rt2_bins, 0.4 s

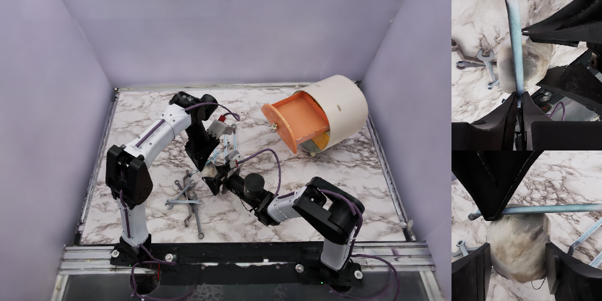R 266 94 120, 57 82 -3, 81 -56 -17, 55. L 272 125 153, -14 -23 -96, -62 -74 27, 8. Camera -150 -16 954, 52 7 -85, 9 -100 -3

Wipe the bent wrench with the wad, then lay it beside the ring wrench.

0 172 90 122 128 128 95 117 128 127 128 128 128 128 255
